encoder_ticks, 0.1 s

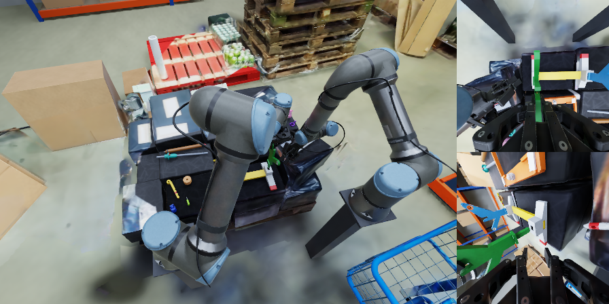R joints -76 -146 -116 -39 146 -10, 390 -212 97, -45 74 -50, -12 -61 -78, 41. L joints -131 -128 -95 -46 90 -221, 406 -130 234, 0 0 -100, 1 100 0, 13. Camera -264 245 1146, 59 -12 -79, -22 -98 -1
1181,387,734,1607,3713,1937,41,558,596,970,1523,3073,-465,13

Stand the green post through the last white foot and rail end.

1181,387,734,1607,3713,1936,41,559,592,971,1522,3070,-468,0
